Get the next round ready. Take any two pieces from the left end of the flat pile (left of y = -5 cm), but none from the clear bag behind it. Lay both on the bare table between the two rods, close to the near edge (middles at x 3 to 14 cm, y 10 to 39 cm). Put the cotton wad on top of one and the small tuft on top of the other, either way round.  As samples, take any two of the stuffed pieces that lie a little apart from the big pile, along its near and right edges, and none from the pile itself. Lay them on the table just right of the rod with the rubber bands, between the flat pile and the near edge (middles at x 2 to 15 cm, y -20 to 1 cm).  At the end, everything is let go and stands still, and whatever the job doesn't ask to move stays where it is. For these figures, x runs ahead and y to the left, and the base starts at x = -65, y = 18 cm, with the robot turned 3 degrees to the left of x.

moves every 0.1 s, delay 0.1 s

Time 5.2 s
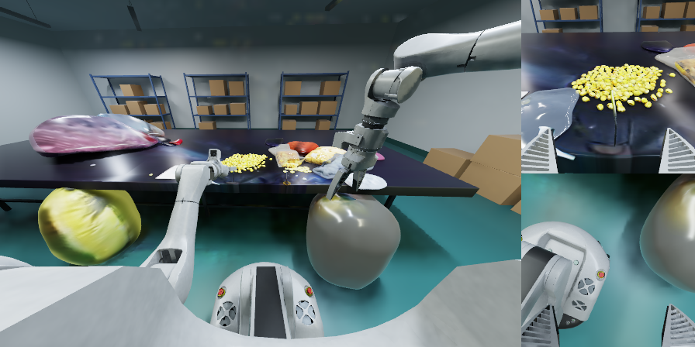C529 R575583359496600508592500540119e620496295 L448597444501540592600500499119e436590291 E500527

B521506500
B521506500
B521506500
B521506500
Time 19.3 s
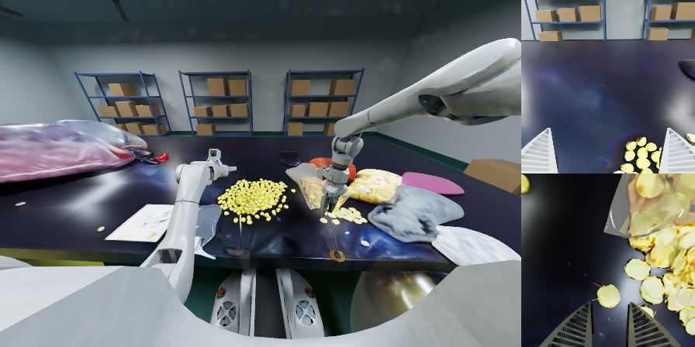C530 R576631381500600501592500539038e594507316 L444598443501540592600500498119e432591289 E500527

R501509498
R500509498
R501510498
R501507498
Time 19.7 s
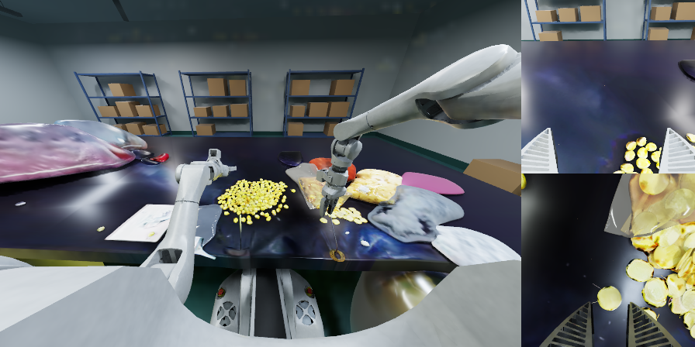C530 R576633381500600501592500539038e594509317 L444598443501540592600500498119e432591289 E500527

R501505498
R501503499
R501503498
R501503498
R501503498
R500502498
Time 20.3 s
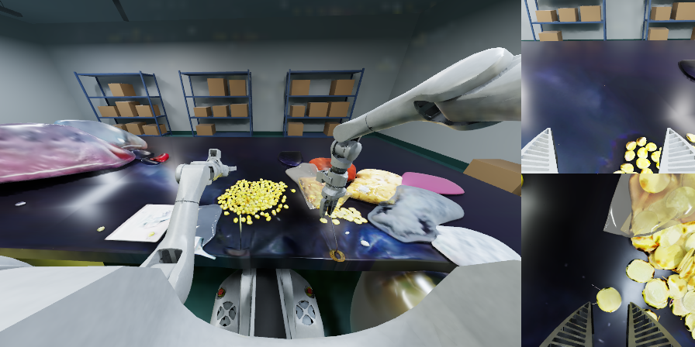C530 R576634381500600501592500539038e594509317 L444598443501540592600500498119e432591289 E500527

hold
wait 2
R499507500
R498513501
R499516502
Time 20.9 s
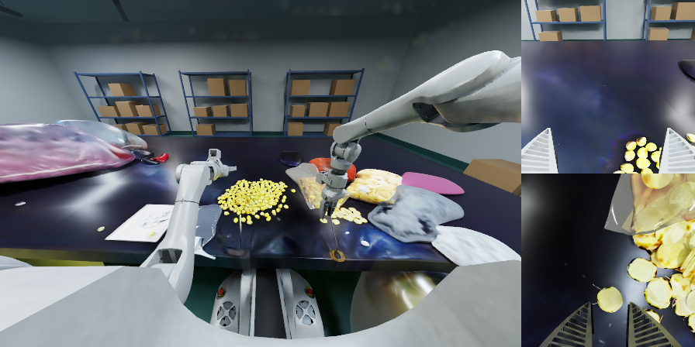C530 R576637380500600501592500539038e594511317 L444598443501540592600500498119e432591289 E500527

R499516502
R499511501
R499507501
R500503502
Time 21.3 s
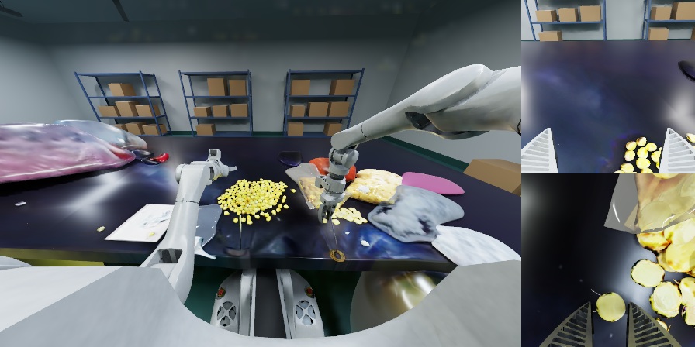C530 R576641380500600501592500539038e593514318 L444598443501540592600500498119e432591289 E500527

R500502502
R500501502
R500501502
R500500502
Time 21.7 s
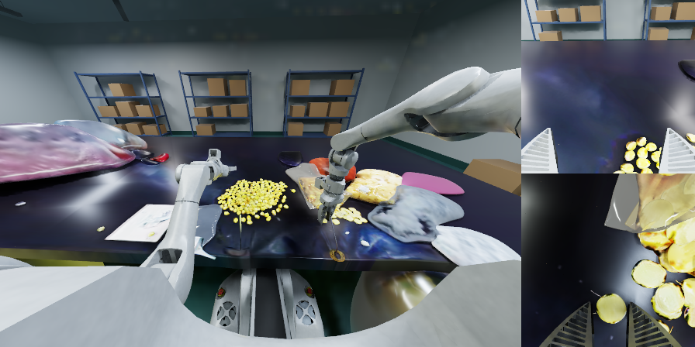C530 R576642380500600501592500538038e593514318 L444598443501540592600500498119e432591289 E500527

R500500502
R500500502500499500495
R500500502500499500495
R500501502500500500495
R500501501500500500495
R499501501500500500495
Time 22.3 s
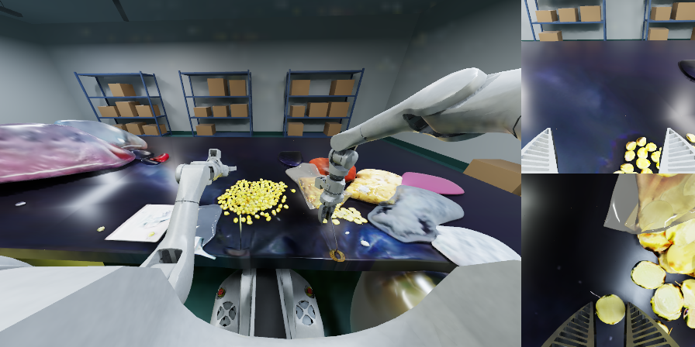C530 R576642381499600500592500539031e593515318 L444598443501540592600500498119e432590289 E500527

R499500501500500500495
R499500501500500500495
R499500501500500500495
R499500501500500500509
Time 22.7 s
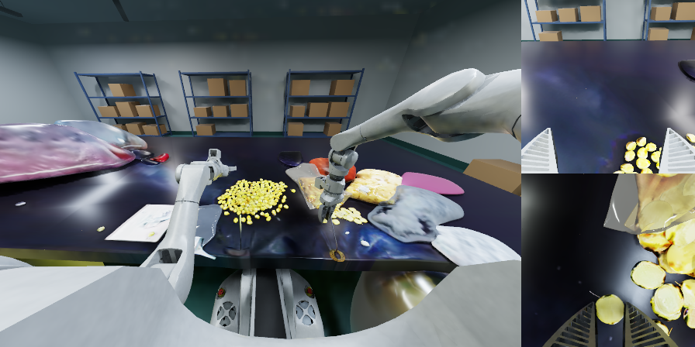C530 R576642381500600500592500539029e592515318 L444598443501540592600500498119e432590289 E500527

hold
R500494501
R500488501
R499476501
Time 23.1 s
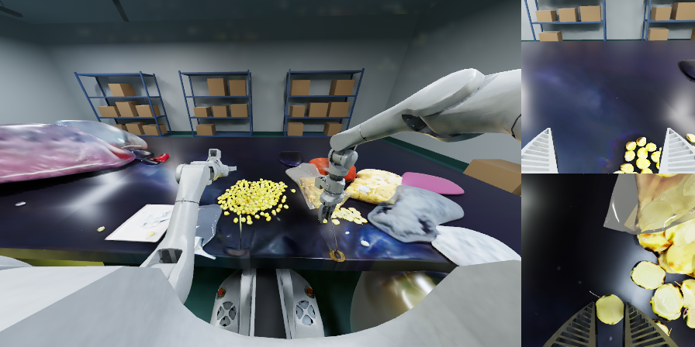C530 R576641381500600500592500538030e593513318 L444598443501540592600500498119e432590289 E500527

R499469501
R499470501
R499475501
R499484501
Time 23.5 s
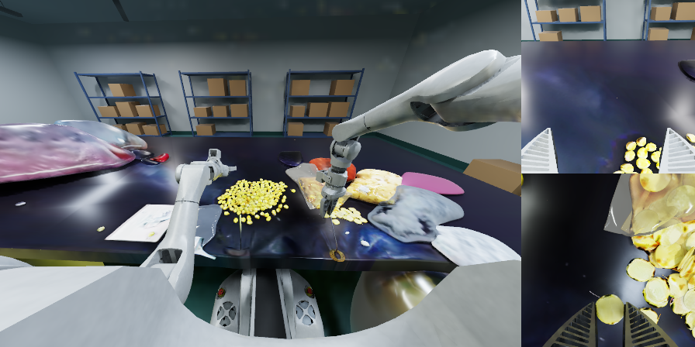C530 R576632381500600500592500539030e593509317 L444598443501540592600500498119e432590289 E500527

R499492501
R499496500
R499497500
R499497500
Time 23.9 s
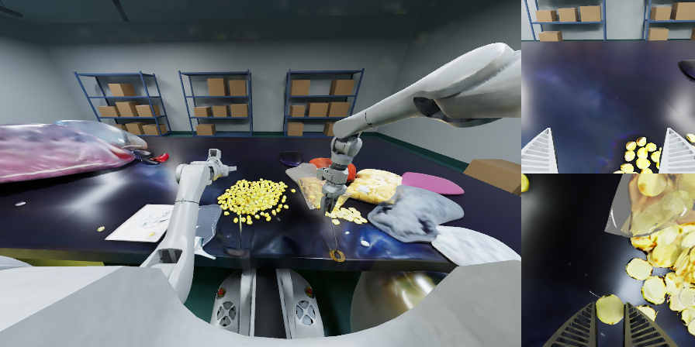C530 R576630381500600500592500539030e593508317 L444598443501540592600500498119e432590289 E500527

R499498500
hold
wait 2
R499494500
R499488500
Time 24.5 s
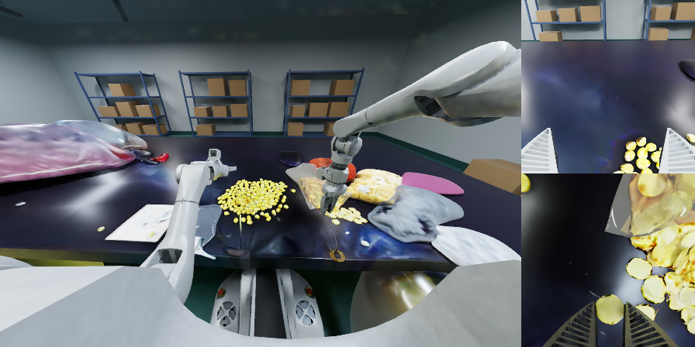C530 R576629381500600500592500539030e593506316 L444598443501540592600500498119e432590289 E500527

R494473496500497500500
R489461492500496500500
R481461487501493500500
R475467481501490500500
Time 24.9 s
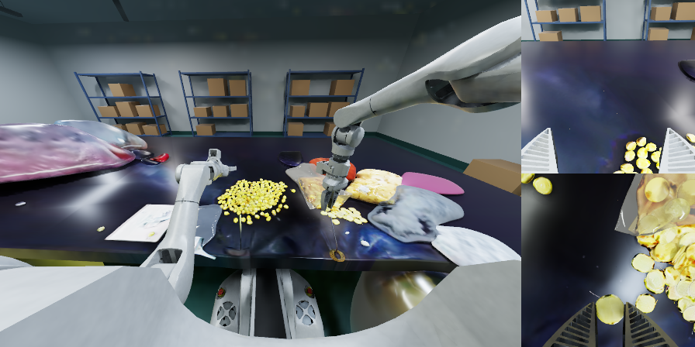C530 R572617377500600500590500544030e594499314 L444598443501540592600500498119e432590289 E500527

R472481477501489500500
R472492478501490500500e497478492
R471497479500490501500e494481495
R473502480501489500500
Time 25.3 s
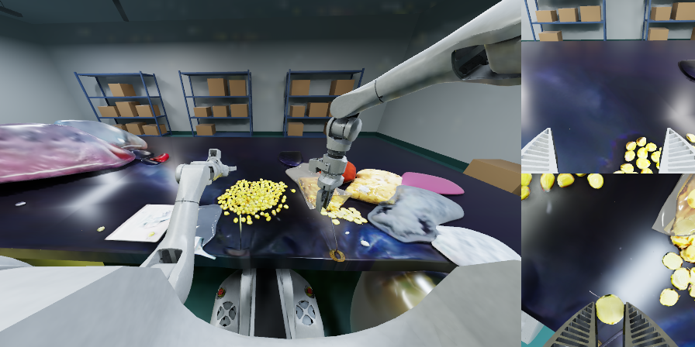C530 R560613367499600500583501556030e594491311 L444598443501540592600500498119e432590289 E500527

R472509479501489500500
R472511479500490500500
R476518483500492500500
R480526485501493500500
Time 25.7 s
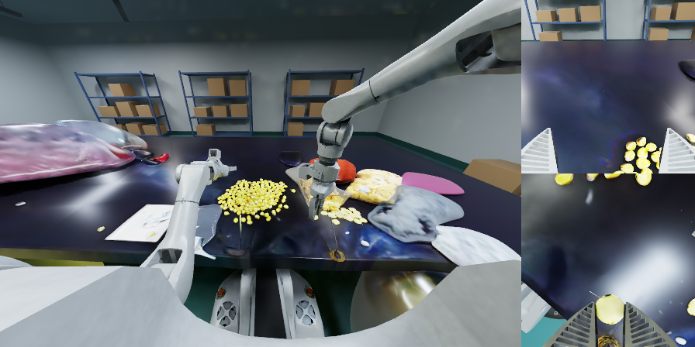C530 R550616360500600500575500567030e592489311 L444598443501540592600500498119e432590289 E500527

R483527486500494500500
R487530489499496501500
R492532494e500523510
R495531495500498500500
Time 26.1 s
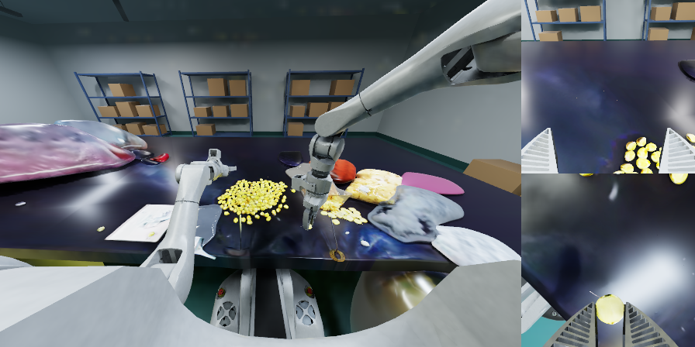C530 R545627356499600500571500571030e591493313 L444598443501540592600500498119e432590289 E500527

R497527496
R498522497
R500518499
R501516500
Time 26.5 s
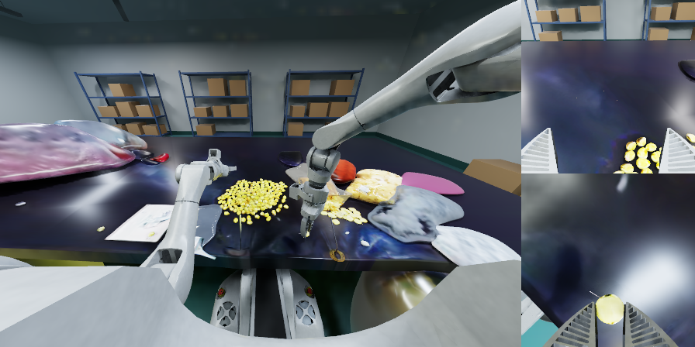C530 R544635355499600500570501572030e591498316 L444598443501540592600500498119e432590289 E500527

R502514501
R502509501
R502508501
R503509502
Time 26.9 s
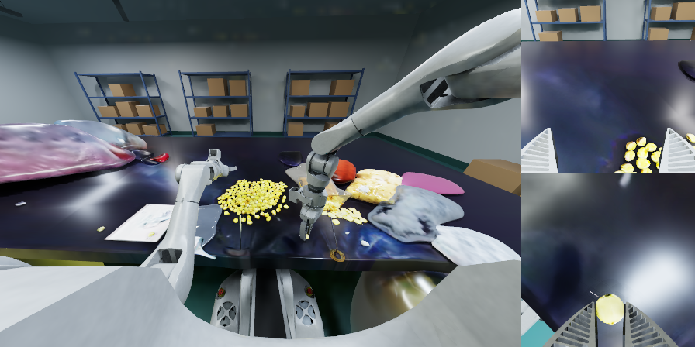C530 R544638355499600500570501572030e590500316 L444598443501540592600500498119e432590289 E500527

R503510501
R502508501
R502507501
R502508502
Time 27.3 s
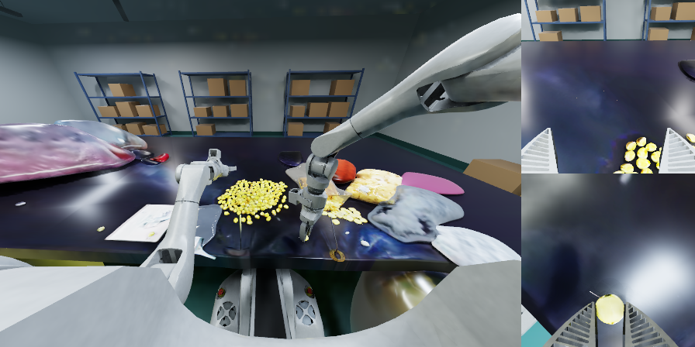C530 R544640355499600500570501572030e590501317 L444598443501540592600500498119e432590289 E500527

R502506502500500499519
R502504501500500499519
R502503500500500500512e503506500
R502503499e504506500
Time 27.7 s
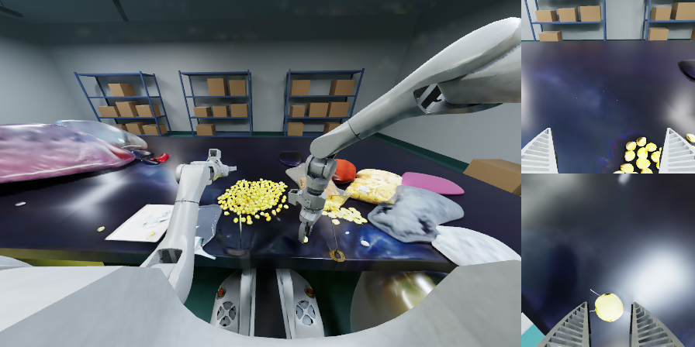C530 R544640355499600501570500572047e590502317 L444598443501540592600500498119e432590289 E500527

R502503499
R502503499
R501502499
R501502500
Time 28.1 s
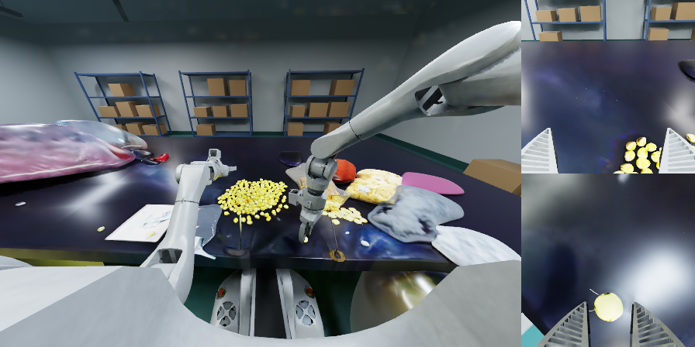C530 R544641355499600500570500572047e591503317 L444598443501540592600500498119e432590289 E500527

hold
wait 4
R500495500
R500490500
R503476500
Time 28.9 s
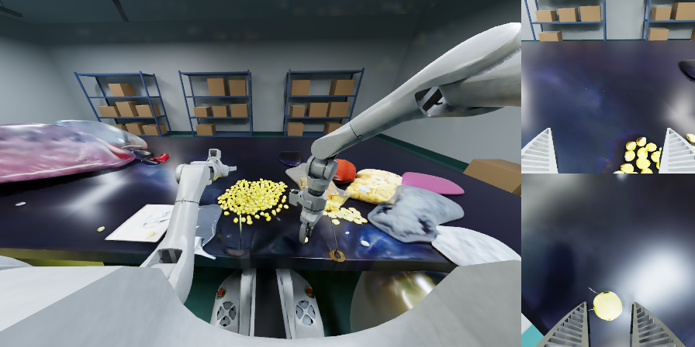C530 R545640355500600500570500572047e592502316 L444598443501540592600500498119e432590289 E500527

R505465499
R513456499500499500495
R520452498500498500495
R532456498501497500495e528484473
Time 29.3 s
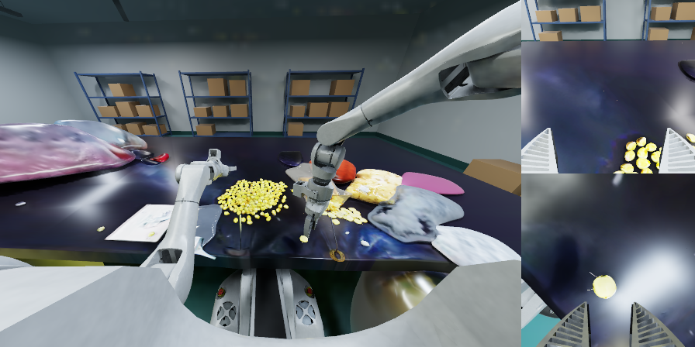C530 R550626354499600499568501573042e596495311 L444598443501540592600500498119e432590289 E500527

R540462497501496500495e533490469
R538475495500497501496
R536486495500498501500
R532492494500498501500
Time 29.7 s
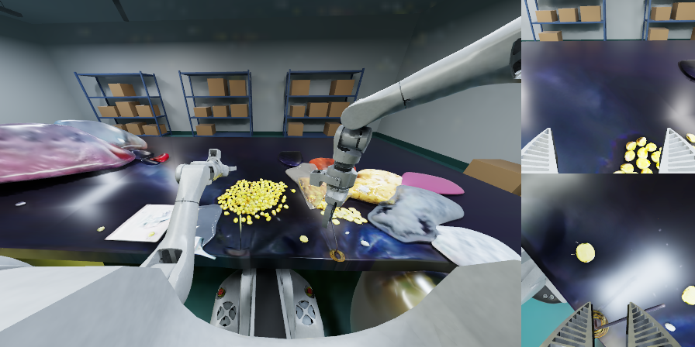C530 R566616353500600500564500577037e606492301 L444598443501540592600500498119e432590289 E500527

R532495494500497501500
R533497495500497501500
R529498496500497501500
R527502497501497501500
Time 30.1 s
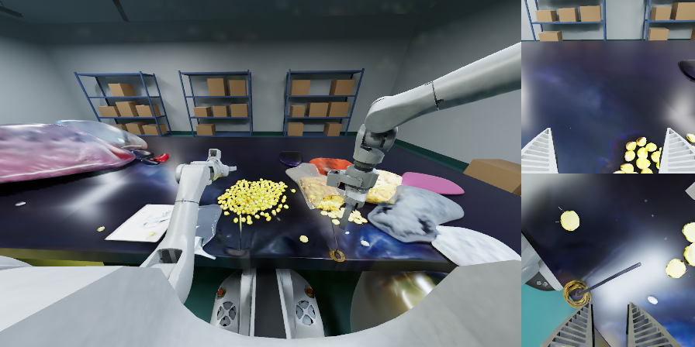C530 R581616350500600499561501579037e614494292 L444598443501540592600500498119e432590289 E500527

R529506497501497501500
R528508497501497502500
R525513498501497502500e516521481
R523516499e515526484
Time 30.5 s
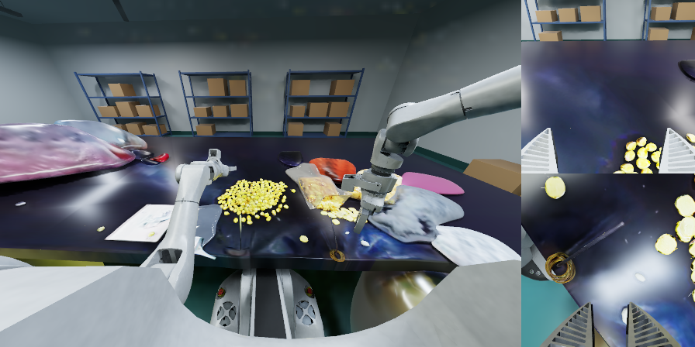C530 R593619349501600500558500582037e619496286 L444598443501540592600500498119e432590289 E500527

R519519495499499501500
R514515495
R510512498500499501500e507519491
R510512498e508523489
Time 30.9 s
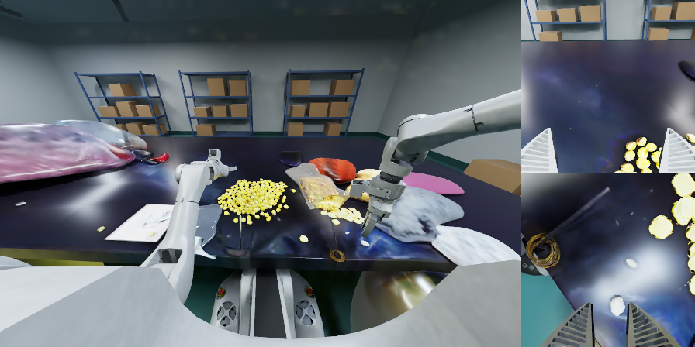C530 R601625349500600500556500583037e623503282 L444598443501540592600500498119e432590289 E500527

R507513494499500501500
R506510496
R505507499
R504507498500499501500e504513494
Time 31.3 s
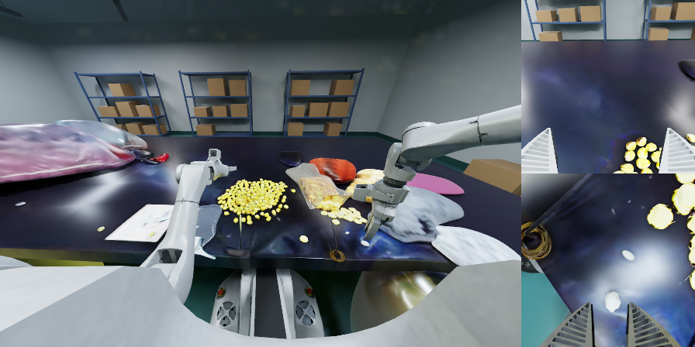C530 R604629348500600500555500583037e625509279 L444598443501540592600500498119e432590289 E500527

R502504499e504513494
R500505497
R501505497
R503505499
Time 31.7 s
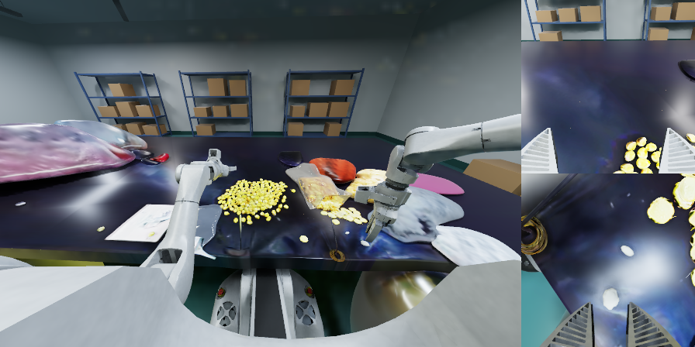C530 R606631348500600500555500584037e626512278 L444598443501540592600500498119e432590289 E500527

R503504499
R501503499
Re501505498
Re501505498
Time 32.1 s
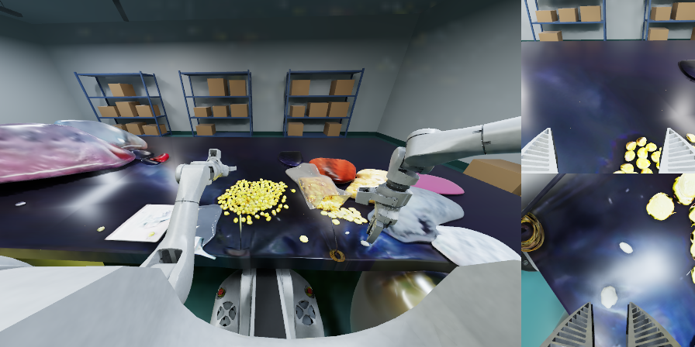C530 R607632348500600500554500584037e626513277 L444598443501540592600500498119e432590289 E500527

R498500498
R498500498
hold
hold
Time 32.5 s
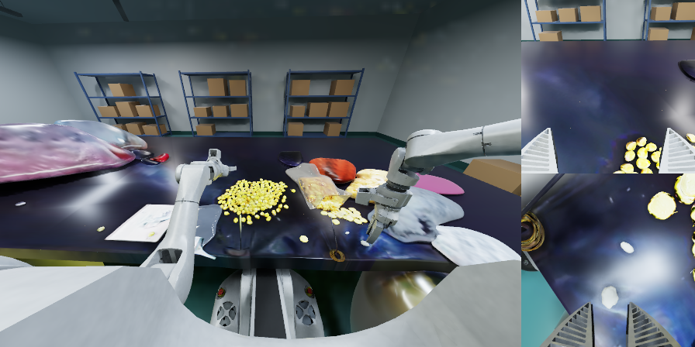C530 R607632347499600500554500584037e626514277 L444598443501540592600500498119e432590289 E500527

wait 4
R499503502
R498507502
R498517500
R499523500
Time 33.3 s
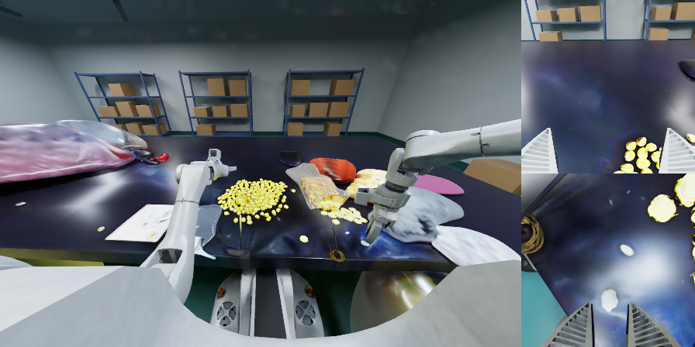C530 R606634348499600501554500584037e626515278 L444598443501540592600500498119e432590289 E500527

R499521498
R499516497
R499511498
R500509499
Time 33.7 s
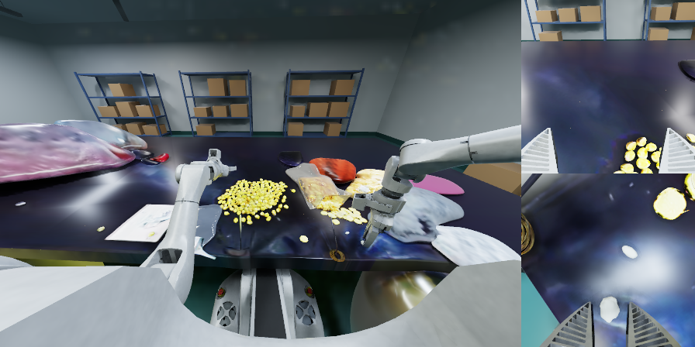C530 R606640348500600500554500584037e625517279 L444598443501540592600500498119e432590289 E500527

R500506500500499500495
R500504500500499500495
R500502500500500500495
R500502499500500500495
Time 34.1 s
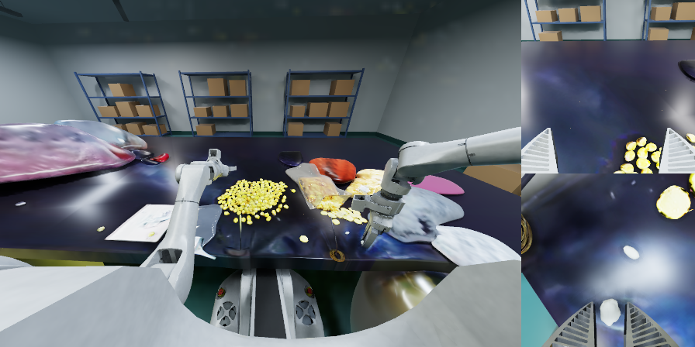C530 R606641348499600500554500584032e625517280 L444598443501540592600500498119e432590289 E500527

R500502499500500500495
R500502499500500500495
R500502499499500500495
R499501499499500500495
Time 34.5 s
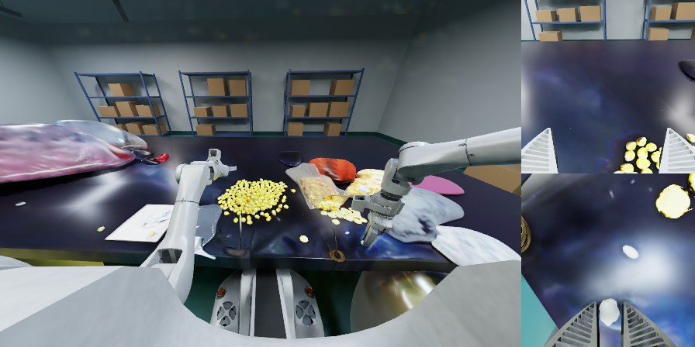C530 R606642348500600500554500584023e625517280 L444598443501540592600500498119e432590289 E500527

R499500500500500500495
R500499501500500500495
R500499501500500500495
R500499501500500500495
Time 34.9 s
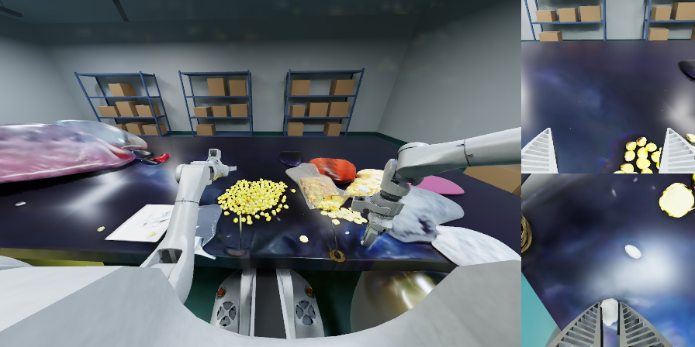C530 R606642347500600500554501584016e625517280 L444598443501540592600500498119e432590289 E500527

R500499501500500500495
R500499501500500500495
R500500501500500500495
R500500500500500500509
